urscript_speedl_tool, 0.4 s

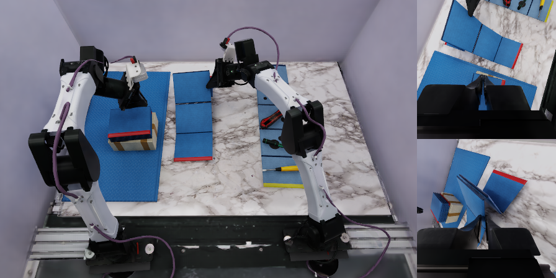R 10 734 658, -73 55 40, 68 55 49, 8. L -213 661 517, 76 59 27, 34 -1 -94, 0. Camera 851, 0 87 49, 100 0 0

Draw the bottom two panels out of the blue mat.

speedl(in_tool([-0.072, -0.056, -0.053, 0.00, -0.11, 0.13]), a=5) # right
rq_move(255) # right
speedl(in_tool([0.000, 0.000, 0.000, 0.00, 0.00, 0.00]), a=5) # left
rq_move(255) # left
